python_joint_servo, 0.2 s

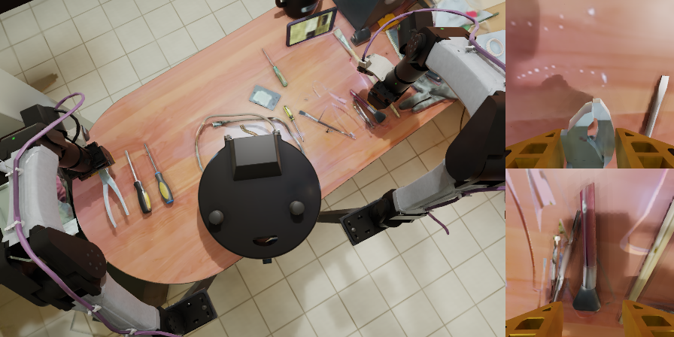R joints -26 102 72 -58 -1 -46, 291 -452 72, 3 0 -100, 34 -94 1, 36. L joints 1 133 112 -68 0 -4, 456 319 48, 2 0 -100, 9 -100 0, 30. Camera 148 10 775, 16 -8 -98, -44 -90 0
right.servo_j([-0.459, 1.788, 1.259, -1.016, -0.012, -0.803])
right.gripper.move(0.036)
left.servo_j([0.019, 2.325, 1.963, -1.183, 0.005, -0.069])
left.gripper.move(0.030)

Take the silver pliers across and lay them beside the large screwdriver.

right.servo_j([-0.459, 1.794, 1.257, -1.044, -0.005, -0.794])
right.gripper.move(0.035)
left.servo_j([0.015, 2.330, 1.972, -1.223, 0.001, -0.065])
left.gripper.move(0.000)
